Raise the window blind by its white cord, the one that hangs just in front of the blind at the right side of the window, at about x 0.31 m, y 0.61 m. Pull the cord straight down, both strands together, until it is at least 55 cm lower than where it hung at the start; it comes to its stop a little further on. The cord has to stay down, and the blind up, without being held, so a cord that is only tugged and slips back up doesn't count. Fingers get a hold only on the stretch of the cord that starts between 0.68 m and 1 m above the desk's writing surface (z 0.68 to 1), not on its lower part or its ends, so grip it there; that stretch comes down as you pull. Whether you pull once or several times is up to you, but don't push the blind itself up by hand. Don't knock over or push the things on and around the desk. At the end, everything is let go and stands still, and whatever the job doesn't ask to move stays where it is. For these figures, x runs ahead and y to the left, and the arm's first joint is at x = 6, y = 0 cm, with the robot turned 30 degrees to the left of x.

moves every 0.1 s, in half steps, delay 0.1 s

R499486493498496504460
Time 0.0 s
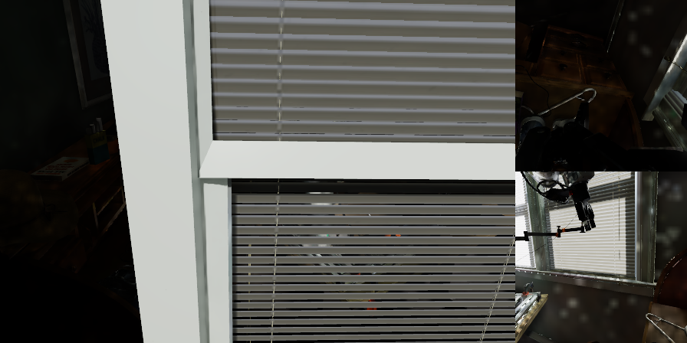C521 R506620474482595476531483407087e594539581

R498472487495492504460
R495442475491484509461
R492416464488476514471
R489384449483468518482
R488364439480462521492
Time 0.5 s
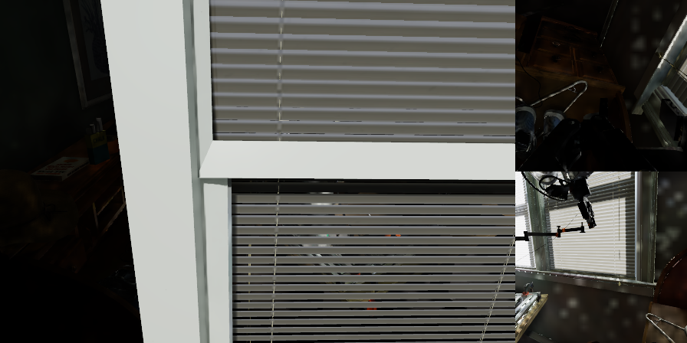C521 R506612470479593470540480411046e594539583

R486352433479458523500
R485348431479456523500
R484350428479454523500
R484352425479454523500
R484354421479454523500
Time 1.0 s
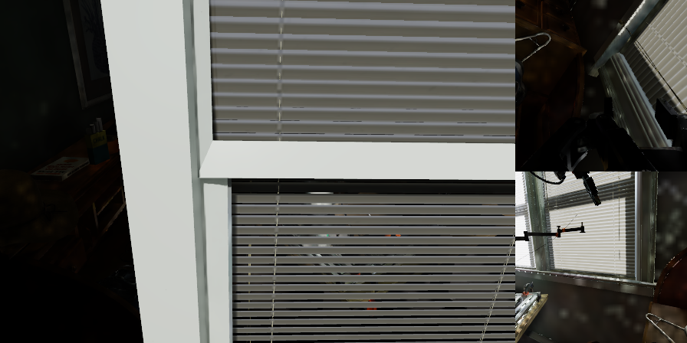C521 R505582458476583450567477429046e589539587

R483356414479454523500
R483356409477454522500
R485356406478454520500
R484356403478454520500
R483354400479454523500
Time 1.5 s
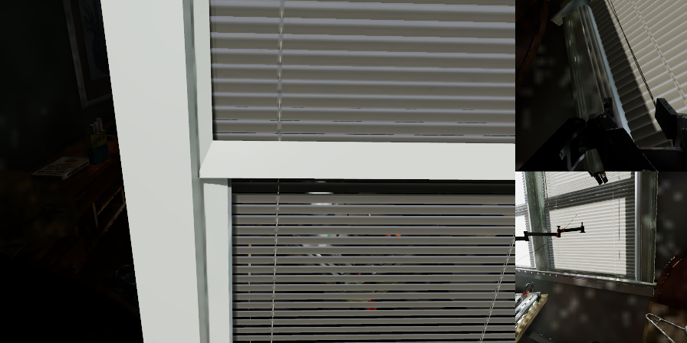C521 R504557445480572434586480453046e580535586

R483354397479454523500
R484356396479454523500
R485356392476454523500
R485356389476454523500
R486358388476454523500
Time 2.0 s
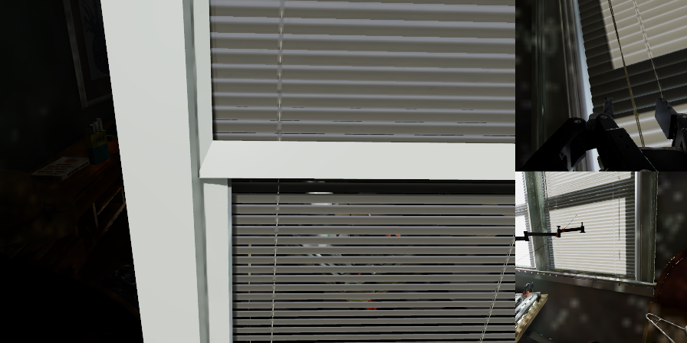C521 R504535431489561422597487477046e569531579

R485358385478454524500
R487362381481460522500
R490364379485466519500
R491382391491476513500
R493400403495484509500
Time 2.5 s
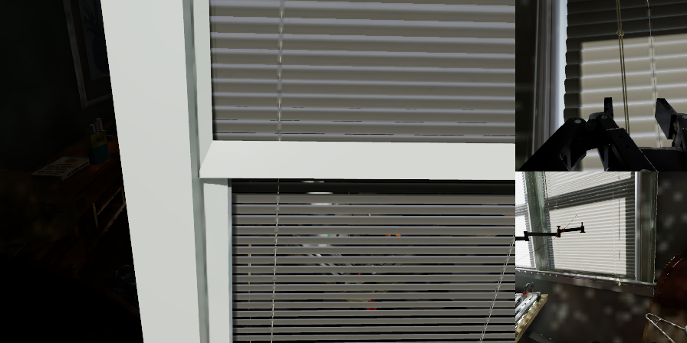C521 R503512413500551414600497499046e559529565

R491432432497490505500
R492456455498494504500
R493472476
R495480488
R497482494
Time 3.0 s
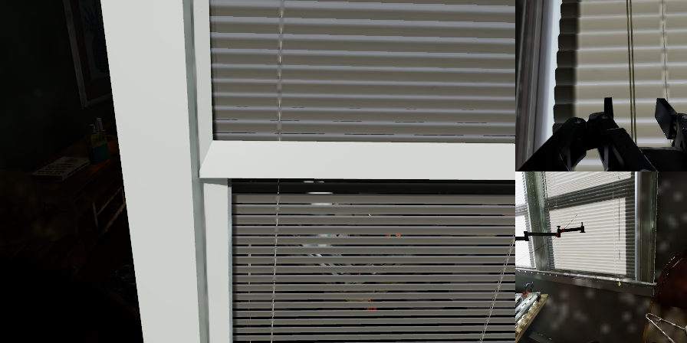C521 R503506405501550414600500502046e554529553

R497484496
R497488496
R497494496
R500498496
hold
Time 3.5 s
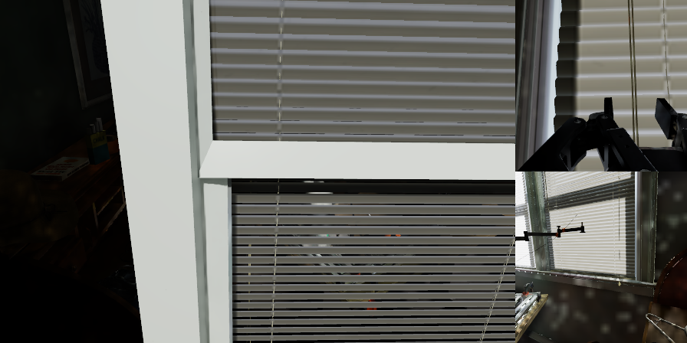C521 R502504405502550413600499502046e554529552

hold
hold
hold
hold
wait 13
R500504500500500500460
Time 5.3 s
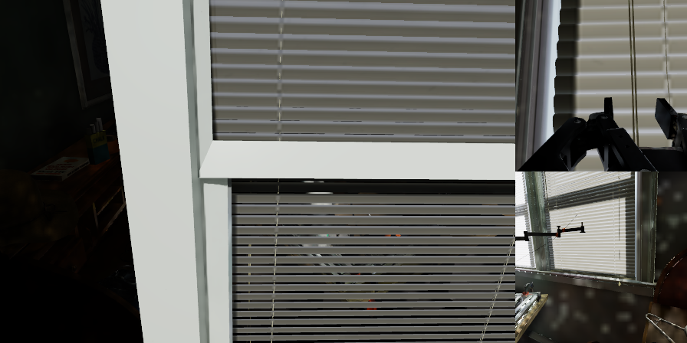C521 R502504404503550413600500503046e554529552

R500506500500500500460
R500506500500500500460
R500504500500500500468
R500502500500500500478
R500498500500500500488
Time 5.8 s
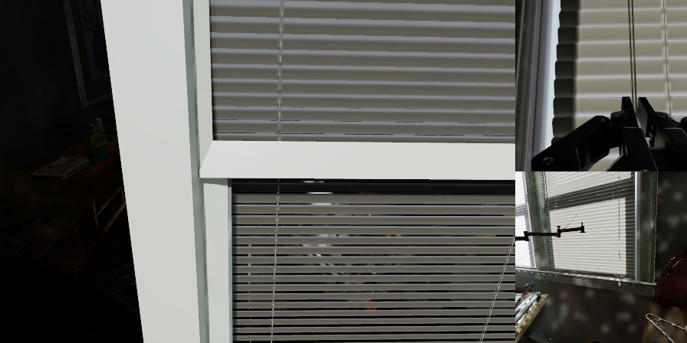C521 R503504404503550414600500503006e554529552

R497514501500500500495
R497528501500500500495
R497558501500500500495
R497588501
R497584501
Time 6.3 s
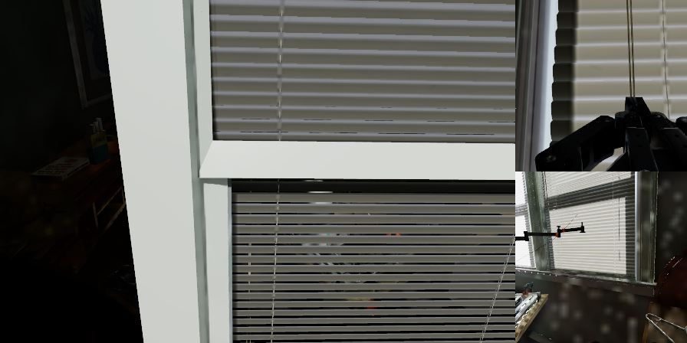C521 R503508404504548413600500504005e555529554

R497598501
R497606501
R497620501
R497604501
R497608501
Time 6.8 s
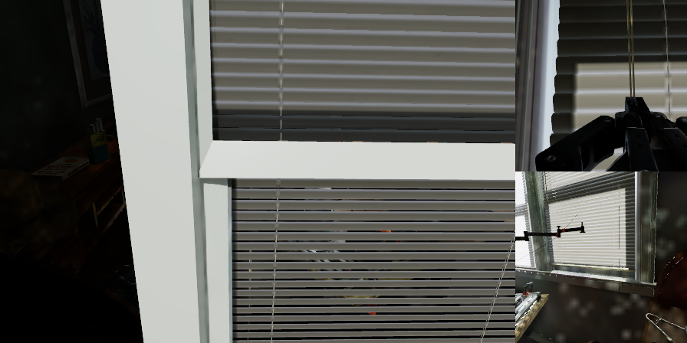C521 R503522404504548413600500504005e556528558

R497612501
R497620501
R497602501
R497604501
R497608501
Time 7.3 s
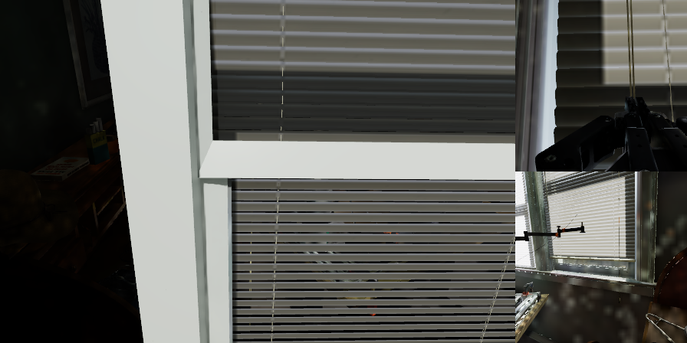C521 R503536404504549413600500504005e557528561

R497618501
R497600501
R497602501
R497606501
R497616501
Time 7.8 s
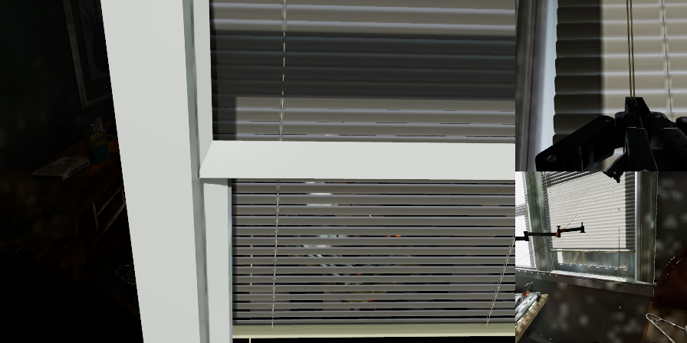C521 R503551404504549413600500504005e558528562

R497598501
R497602501
R497606501
R497618501
R497602501
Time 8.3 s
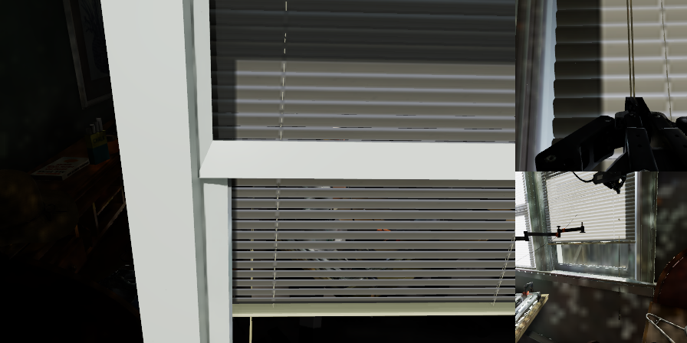C521 R503566404503548412600500504005e557528561

R497604501
R497608501
R497620501
R497604501
R497606501506502501495
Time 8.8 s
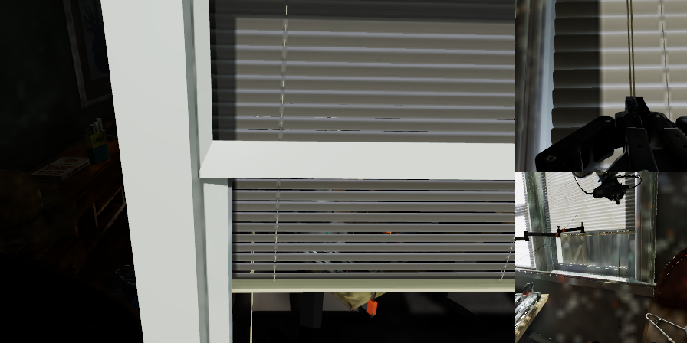C521 R503581404504548412600499504005e556528558

R497610501506502501495
R497620501
R497604501506502501495
R497608501506500501495
R497612501506500501495
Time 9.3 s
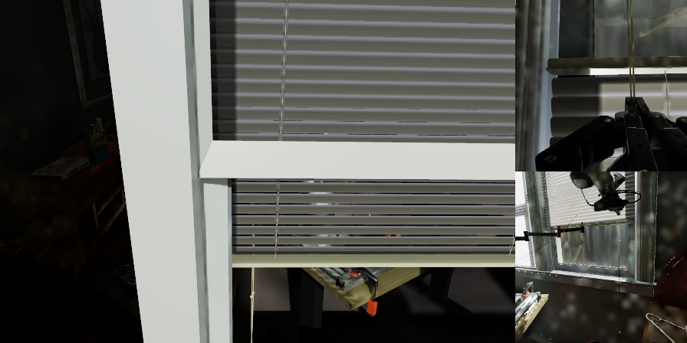C521 R503596404503547412600500503005e554529552

R497624501506500501495
R497608501509500500495
R497612501509500500495
R497614501507500499495
R497624501506500501495
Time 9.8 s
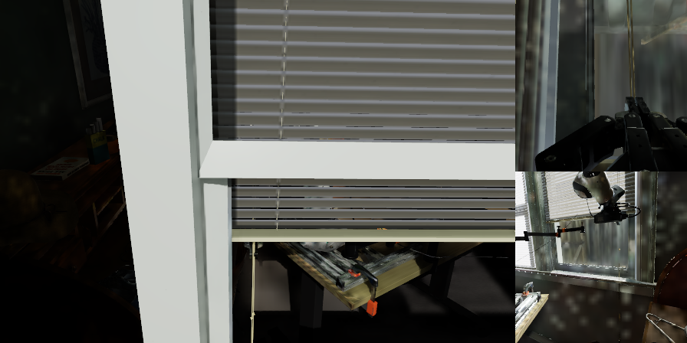C521 R503611404502547412600500502005e553530546

R497608501506498501495
R497612501507498499495
R497616501507498499495
R497626501506498501495
R497610501506498501495
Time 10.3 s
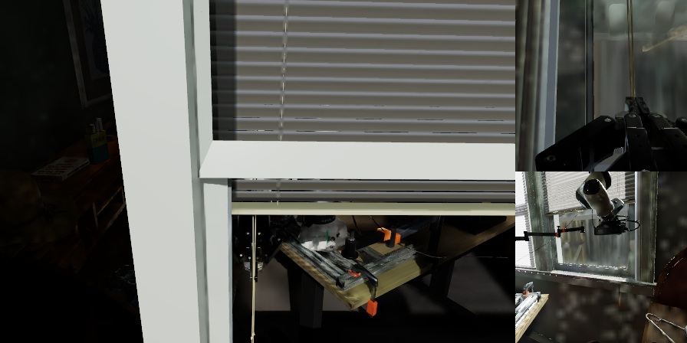C521 R503626404502548412600500502005e551532539

R497614501506498501495
R497618501506498501495
R497622501506498501495
R497610501507498499495
R497604501507498499495
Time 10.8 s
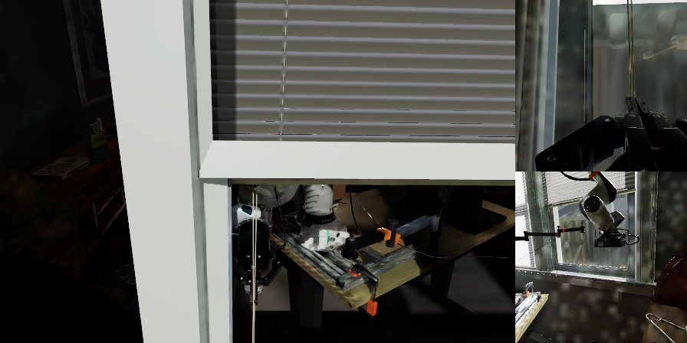C521 R503640404502548412600500502005e549534532

R497594501507498499495
R497588501506498501495
R497582501506498501495
R497576501506498501495
R497568501506498501495
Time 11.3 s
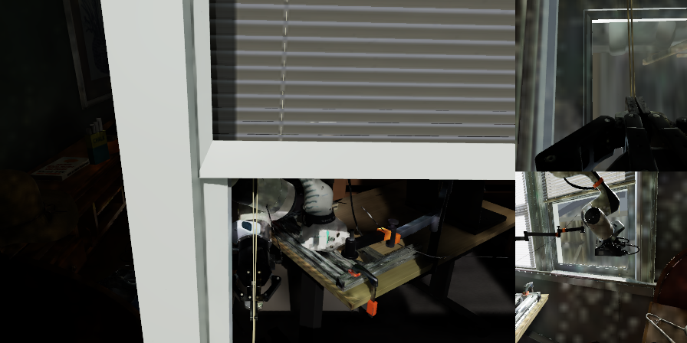C521 R503648404502548412600500502005e548537527

R497564501506498501495
R497560501506498501495
R497560501506498501495
R497560501507498499495
R497554501507498499495
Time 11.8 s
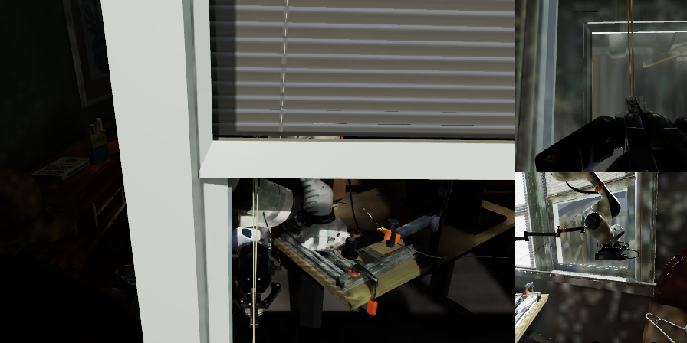C521 R503652404502548412600500502005e547538524

R497550501507498499495
R497544501506498501495
R497542501506498501495
R497540501506498501495
R497540501506498501495
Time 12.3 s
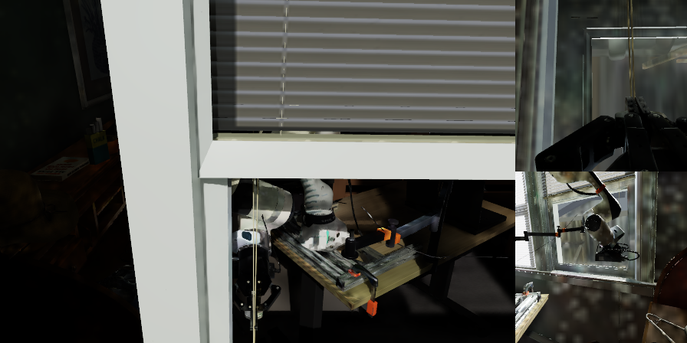C521 R503654404502548412600500503005e547538523

R497540501506498501495
R497538501506498501495
R497538501506498501495
R500520500506498501540
R500502500506498501540
R501492512504498500540
R501480519504498500540
R501456548503498499540
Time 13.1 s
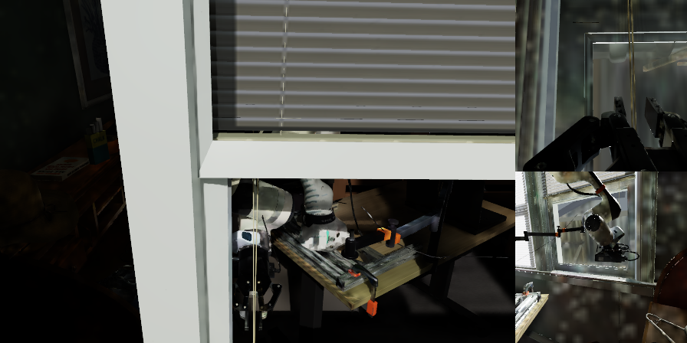C521 R502654406502549413600500502042e547537526

R500436575503498499540
R500420589501498498540
R503410592499498497533
R507428567500498496523
R509450541500498496513
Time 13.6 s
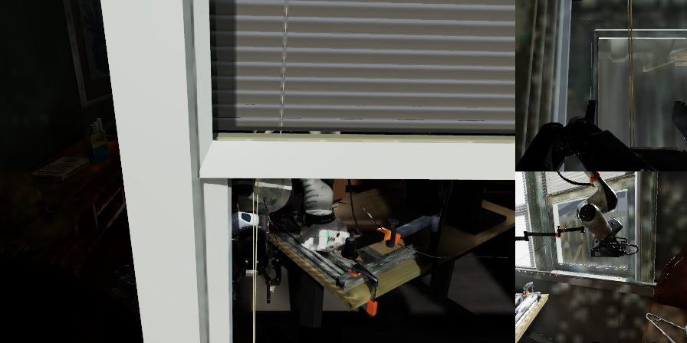C521 R501643419501549413600501502087e549533537

R511474517
R509490505
R505498498
R504500497
R502498496
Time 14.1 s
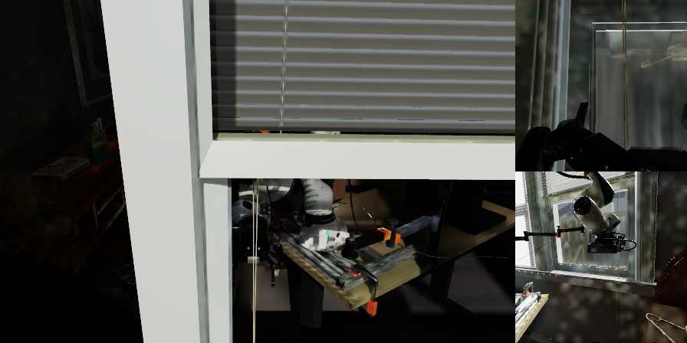C521 R502642421502549413600500503089e550531542

R500496496
R498496495
R498494495
R498494495
R498496495
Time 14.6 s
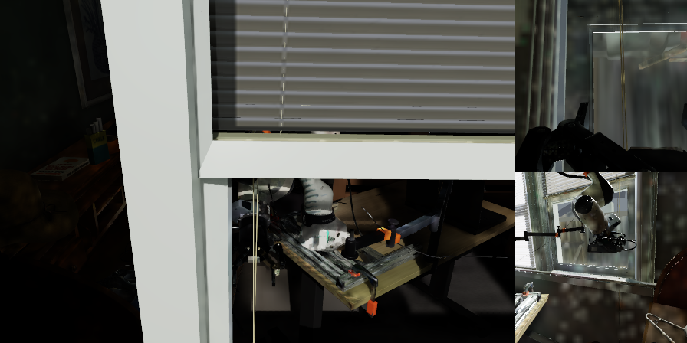C521 R502641421503550413600499503089e550531542

hold
hold
hold
hold
hold
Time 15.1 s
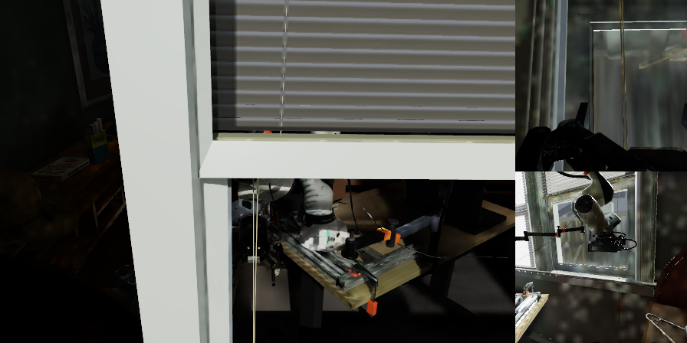C521 R502641420503550413600499503089e550531542

hold
hold
hold
hold
hold
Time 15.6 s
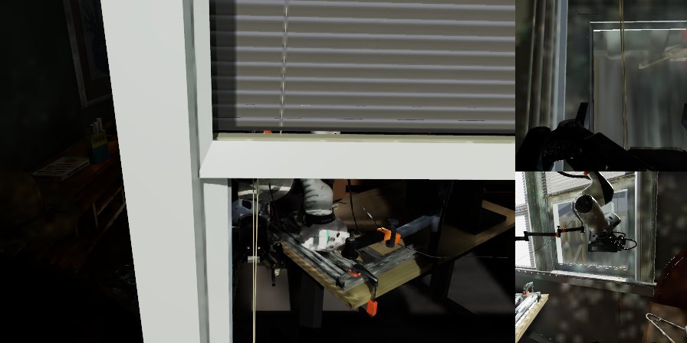C521 R502641420503550413600499503089e550531542

hold
hold
hold
hold
hold
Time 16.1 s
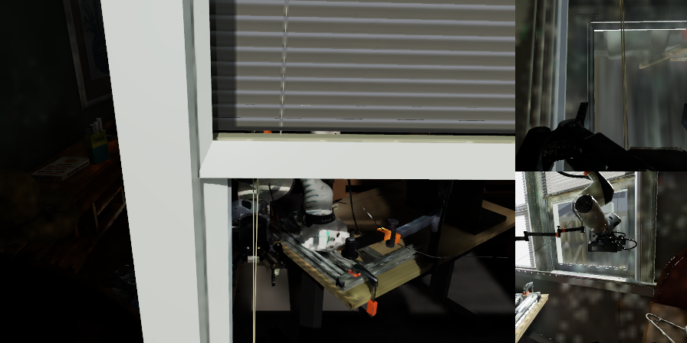C521 R502641421503550413600499503089e550531542

done
